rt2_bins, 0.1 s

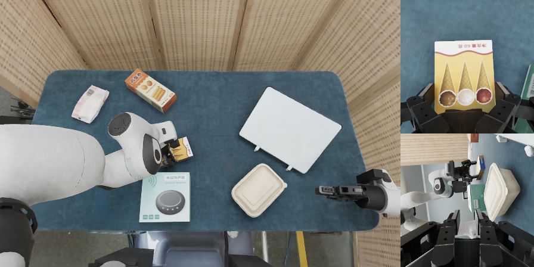R 327 -416 147, 9 99 -10, -7 -9 -99, 24. L 462 95 31, 8 -29 -95, -92 -38 4, 85. Camera 225 -23 839, 37 1 -93, 6 -100 1

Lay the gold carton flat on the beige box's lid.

0 128 128 128 128 128 128 183 128 128 128 128 127 128 0
